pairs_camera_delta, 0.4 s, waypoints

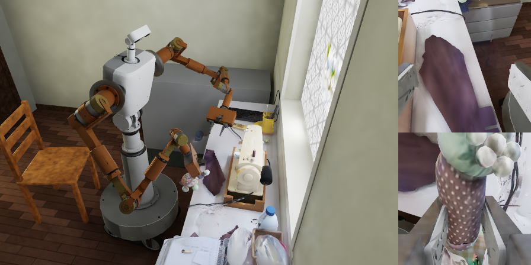R 6 207 1452, 40 73 56, 13 56 -82, 16. L 94 0 1680, -34 87 -36, -92 -23 31, 52. Camera 1163, 0 -83 -56

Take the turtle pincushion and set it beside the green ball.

R: position x=+21 y=-68 z=+98 rotation rx=+0.2 ry=-25.8 rz=-17.7 grip=-14 | L: position x=-19 y=+14 z=-27 rotation rx=-1.3 ry=+4.5 rz=+3.3
